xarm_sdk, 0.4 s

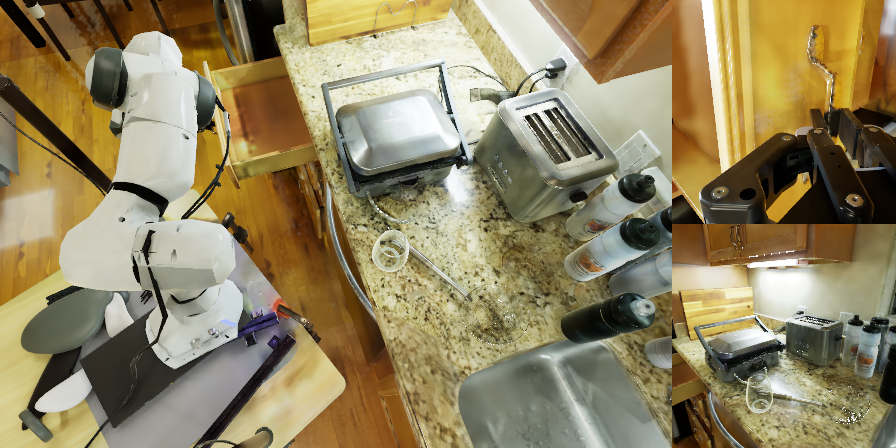R 303 586 -125, 69 -26 -68, -64 23 -74, 14. Camera 90 -339 871, 27 33 -90, 77 -64 0
arm.set_servo_cartesian([302.8, 585.7, -125.0, -132.6, -0.5, -110.5])
arm.set_gripper_position(141)

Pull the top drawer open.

arm.set_servo_cartesian([285.2, 592.2, -124.1, -132.1, -0.2, -112.5])
arm.set_gripper_position(0)
